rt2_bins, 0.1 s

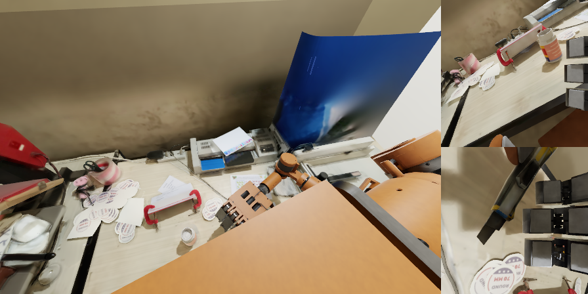R 178 -164 96, -9 2 -100, -56 -82 4, 22, tips -140 -52 130, -136 -95 124, -97 -109 118, -74 -133 107. L 33 228 111, 86 47 -21, 49 -87 4, 93, tips -132 48 138, -186 153 123, -160 182 121, -132 205 110. Base. Head -25 48. Camera 83 -25 783, 59 -27 -76, -42 -91 0

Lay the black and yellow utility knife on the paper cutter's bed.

0 128 127 126 127 128 128 208 128 128 128 128 128 128 128 128 128 128 128 128 128 128 128 128 128 128 61 128 128 128 128 128 128 128 128 128 128 128 128 128 128 128 128 128
